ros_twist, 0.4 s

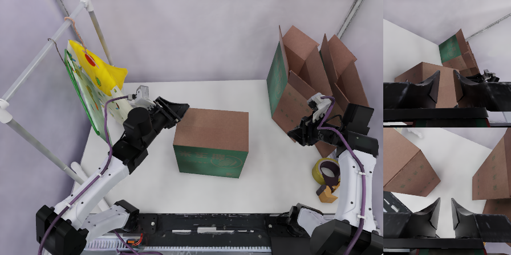R 275 -284 253, 67 56 -49, 59 -80 -12, 28. L 322 100 326, 88 -45 -10, -20 -58 79, 33. Camera -147 24 953, 53 5 -85, 3 -100 -5

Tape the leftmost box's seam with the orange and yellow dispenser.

right_twist: {linear: {x: -0.077, y: -0.187, z: -0.099}, angular: {x: -0.06, y: 0.13, z: -0.94}}
right_gripper: {position: 0.040}
left_twist: {linear: {x: 0.036, y: 0.115, z: -0.085}, angular: {x: -0.91, y: 0.06, z: 0.34}}
left_gripper: {position: 0.049}
